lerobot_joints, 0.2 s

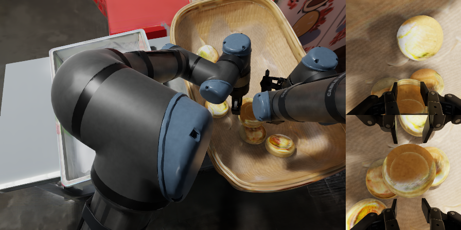R joints -85 -116 -127 -27 95 -70, 468 -369 92, -2 8 -100, 96 -26 -4, 48. L joints -122 -138 -84 -46 76 -108, 501 -255 97, -9 -22 -97, 96 -27 -3, 45. Camera 72 -11 894, 45 0 -89, -2 -100 -1
{"right_j1.pos": -85.0, "right_j2.pos": -116.2, "right_j3.pos": -127.2, "right_j4.pos": -27.4, "right_j5.pos": 95.0, "right_j6.pos": -70.1, "right_grip.pos": 54, "left_j1.pos": -122.5, "left_j2.pos": -138.1, "left_j3.pos": -83.6, "left_j4.pos": -46.1, "left_j5.pos": 76.0, "left_j6.pos": -108.0, "left_grip.pos": 51}

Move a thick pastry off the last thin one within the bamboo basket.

{"right_j1.pos": -84.9, "right_j2.pos": -116.9, "right_j3.pos": -127.3, "right_j4.pos": -26.5, "right_j5.pos": 95.0, "right_j6.pos": -70.0, "right_grip.pos": 55, "left_j1.pos": -122.4, "left_j2.pos": -138.7, "left_j3.pos": -83.8, "left_j4.pos": -45.6, "left_j5.pos": 76.0, "left_j6.pos": -107.9, "left_grip.pos": 51}
